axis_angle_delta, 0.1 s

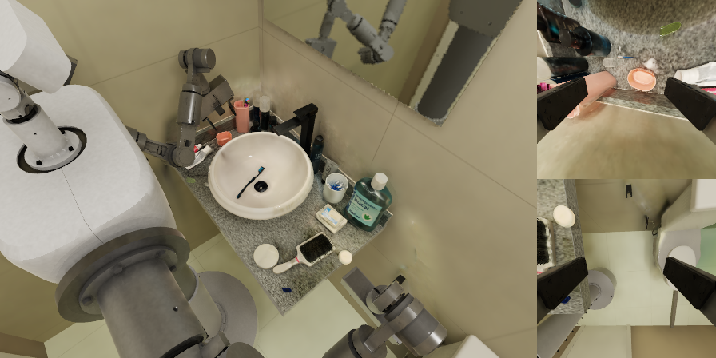R 394 -427 128, 24 1 -97, -3 -100 -2, 94. L 479 416 145, 30 -2 -95, -95 2 -30, 94. Camera 71 -413 955, 37 47 -80, 79 -61 0

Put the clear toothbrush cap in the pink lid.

left position: 0.7 -0.6 -0.5; rotation: -0.18 -0.02 0.98 3.9; gripper: 8.2
